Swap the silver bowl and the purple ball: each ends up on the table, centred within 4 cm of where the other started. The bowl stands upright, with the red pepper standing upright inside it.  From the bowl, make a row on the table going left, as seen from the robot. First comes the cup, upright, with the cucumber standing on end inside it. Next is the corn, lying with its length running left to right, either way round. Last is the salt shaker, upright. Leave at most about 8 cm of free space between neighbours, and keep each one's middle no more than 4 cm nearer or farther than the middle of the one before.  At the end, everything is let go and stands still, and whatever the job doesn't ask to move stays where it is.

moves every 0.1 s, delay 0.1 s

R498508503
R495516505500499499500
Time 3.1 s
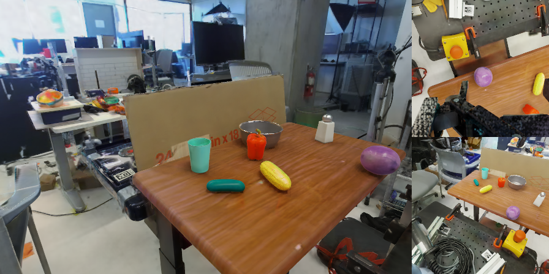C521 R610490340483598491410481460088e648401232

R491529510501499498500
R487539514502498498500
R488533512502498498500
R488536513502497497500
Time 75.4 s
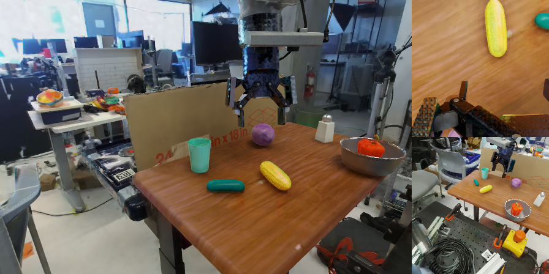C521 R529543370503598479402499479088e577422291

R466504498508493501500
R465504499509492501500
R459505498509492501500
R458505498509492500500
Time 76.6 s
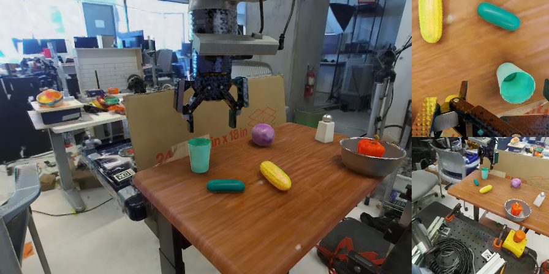C521 R503543364499600496407498464088e572424284

R483510508503498498500
R484510508503498498500
R484510507503498498500
R487510507503498498500
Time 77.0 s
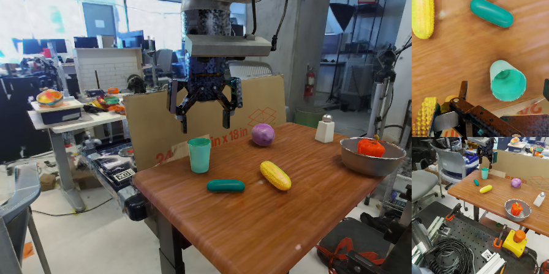C521 R500543364499600497407498463088e571425284

R490509507503499498500
R492509508
R494509508
R494509508
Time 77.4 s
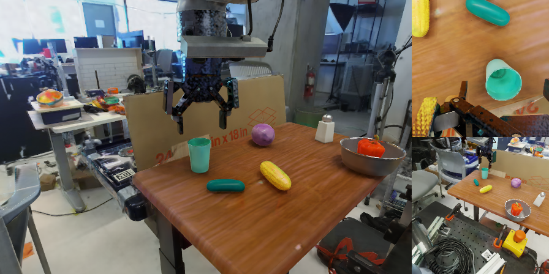C521 R498543364499600498407498462088e570426284

R494509508
R494508507
R496507505
R498504504
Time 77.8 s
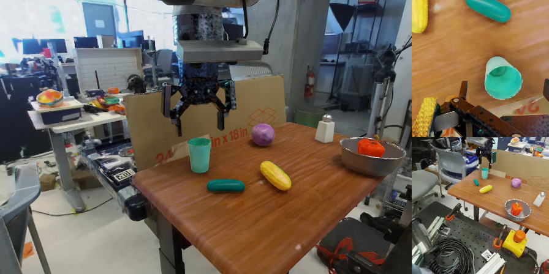C521 R497545365501600500408501462088e569428284

R500501503
R501498502
R501497500
R501497498
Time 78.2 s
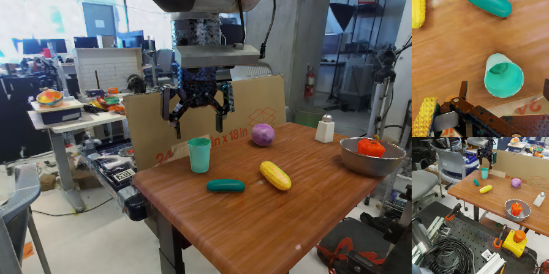C521 R497546367500600501407501462088e568429285

R501498496
R501498496
R501498496
R502498497
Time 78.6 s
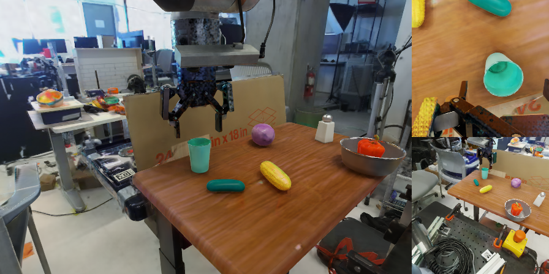C521 R497546367500600500408500462088e568429285

R502498497
R502498498
R502498498
R502498497
R502499497
R503499497
R503500497
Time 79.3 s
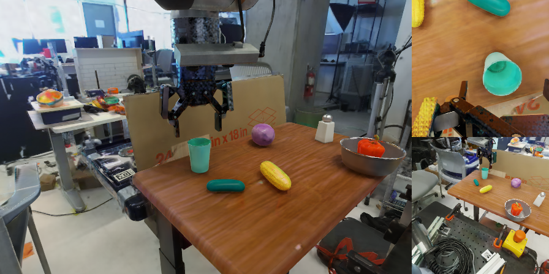C521 R496545367500600500408500462088e568429285

R503500498
R502500498
hold
hold
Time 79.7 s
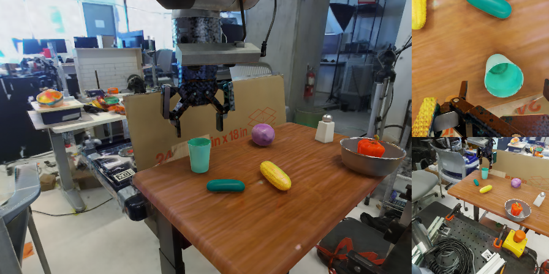C521 R497545366500600500407500462088e568429285

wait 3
R498507502
R496514503
R496521504
R495527505
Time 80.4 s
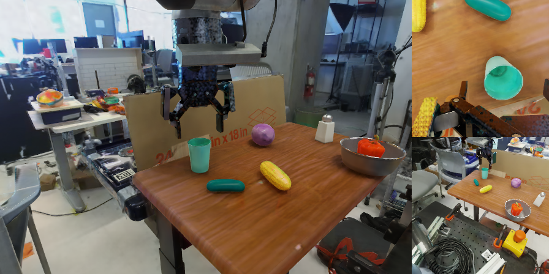C521 R497546365501600499408500462088e568429285

R496528507
R495526510
R494520511501500502460
R493514511501500503460
